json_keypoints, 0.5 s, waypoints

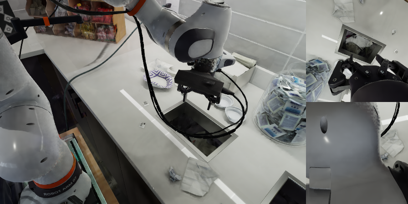R 492 -63 126, 2 0 -100, -44 90 -1, 88. Camera 74 -376 601, 42 60 -68, 82 -58 0
{"arm": {"points": [490.5, -62.8, 246.1, 516.0, -111.6, 126.7, 468.8, -14.9, 125.6]}}

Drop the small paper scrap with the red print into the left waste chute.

{"arm": {"points": [493.1, -64.3, 247.3, 518.8, -113.2, 127.9, 471.0, -16.6, 126.7]}}
